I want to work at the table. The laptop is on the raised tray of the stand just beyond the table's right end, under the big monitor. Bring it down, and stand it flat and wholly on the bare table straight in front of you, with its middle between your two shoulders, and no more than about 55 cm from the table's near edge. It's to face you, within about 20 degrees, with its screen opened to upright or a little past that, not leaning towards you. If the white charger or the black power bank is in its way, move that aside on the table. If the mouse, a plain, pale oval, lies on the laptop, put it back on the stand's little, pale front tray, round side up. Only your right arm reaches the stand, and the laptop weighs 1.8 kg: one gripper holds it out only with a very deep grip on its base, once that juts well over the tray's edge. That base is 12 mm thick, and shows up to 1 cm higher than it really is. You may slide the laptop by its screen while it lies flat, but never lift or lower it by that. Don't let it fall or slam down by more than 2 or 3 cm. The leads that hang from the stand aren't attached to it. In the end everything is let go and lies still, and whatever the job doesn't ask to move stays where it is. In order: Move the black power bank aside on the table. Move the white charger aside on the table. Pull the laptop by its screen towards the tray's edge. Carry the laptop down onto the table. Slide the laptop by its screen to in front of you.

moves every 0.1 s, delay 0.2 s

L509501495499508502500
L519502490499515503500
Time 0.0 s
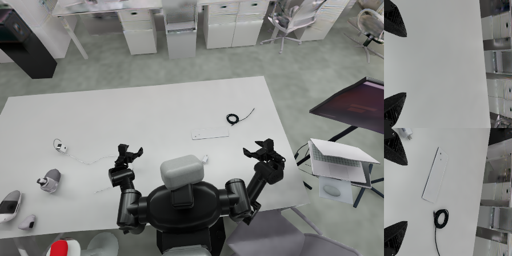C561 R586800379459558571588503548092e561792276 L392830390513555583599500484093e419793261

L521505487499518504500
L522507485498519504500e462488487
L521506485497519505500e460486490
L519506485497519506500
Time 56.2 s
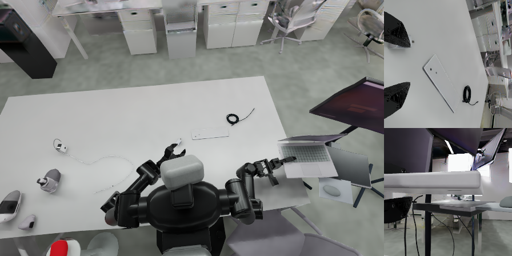C561 R665810356597499526501600500012e571789272 L476831388549544575582506443062e393784273

R483503500499495501490 L507502494500502500500
R483503500500496501490 L507501495
R483504500500496502490 L506500496501501501500
R483504500500495502490 L507500496502501501500
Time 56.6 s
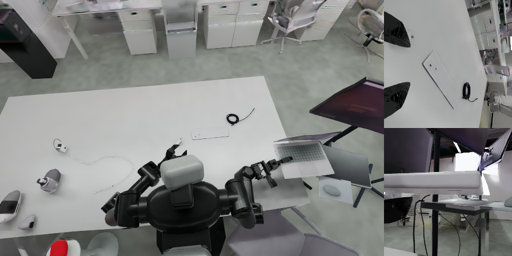C561 R658810356594500533501600499012e570788266 L479832386550544575581507442062e394784272

R488502500500497501490 L506500496
R489502499500497501490 L505500496501501500500
R486502499500496501490e502496488 L505501496
R483502499500495501490e502495486 L507501495501502500500
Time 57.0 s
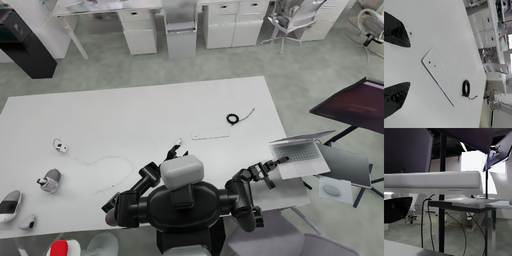C561 R654810356593500537500600499012e570788262 L481831385551542575580508441062e394785272

R484503500500495501490 L507501495
R485502500500496501490 L506502495
R484502499500496502490 L506501495501501500500
R483502499499496502490 L507501495501502500500
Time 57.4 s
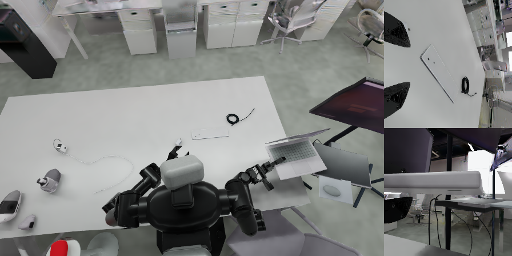C561 R647810357590501544500600499012e570786257 L483832383552542575579509440062e394785272

R489502499 L505502496
R490504499500498501490 L505501497501501500500e504502496
R488503498500497501490 L506500496
R485503499500496501490e503495489 L506502495501501500500
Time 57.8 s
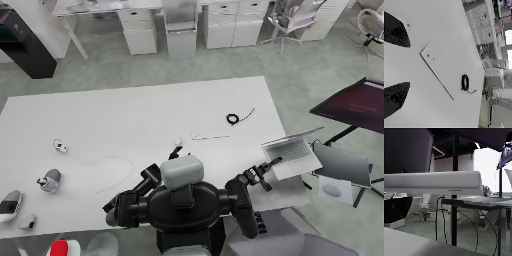C561 R642811357588502548499600498012e571785254 L485832382553541574578510438062e395785271

R484503499500496501490e504494490 L506501496
R485503499500496501490 L507501495501502500500
R485503499500496502490 L507501495
R485504499500496502490 L506502495501501501500
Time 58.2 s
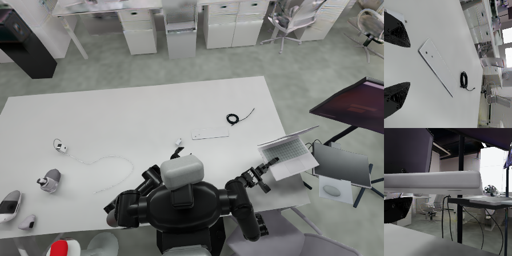C561 R636811357585502553499600498012e571783251 L488832380555539574577511437062e396786270

R485504499500497502490 L507501495501501501500
R485504498500497501490 L507501494501502500500
R485504498500497501490 L507501495
R485504499500497501490e503496494 L506502495501502500500
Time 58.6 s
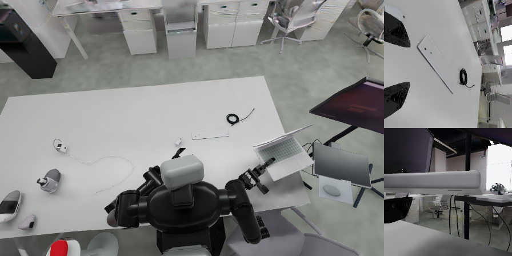C561 R630813357581504558497600497012e572782248 L490832379556538574576513436062e397786270

R485504499500497501490e504496495 L507502494
R485504499499496502490 L507502494
R485505499499497502490 L507501495501501501500
R486507499500497502490 L507501495
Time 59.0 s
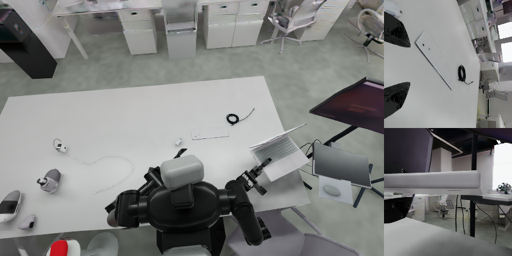C561 R624814357578504562497600496012e572780246 L493832377557538573575513435062e397786270

R486506499500497502490 L507501495501502500500
R487506498500498501490 L507501495
R486507497499498501490 L506501496501502500500
R486506498499498501490e501498497 L507500496
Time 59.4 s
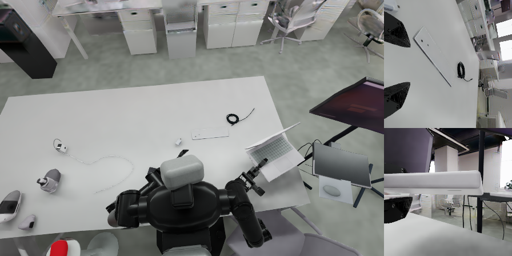C561 R619816357575506566496600495012e573779244 L495832375558537573573515434062e398787270

R486506498499498502490 L507501495501501501500
R486506499500497502490 L507501495501501501500
R486507499500498502490 L507501495501502500500
R487509498500498502490 L506500496
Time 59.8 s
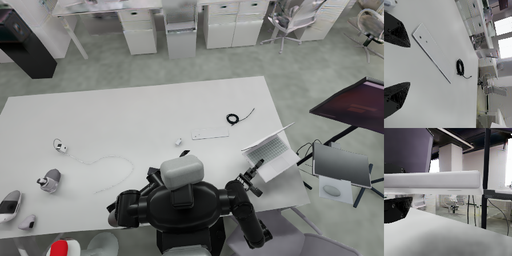C561 R613818357571507570496600494012e573779243 L498833374559536572572516433062e399787270

R487510498499499502490 L506501496501501500500
R487509498499499502490 L507501496502502500500
R487510498499498502490 L507501495
R487509499e501500500 L506502495
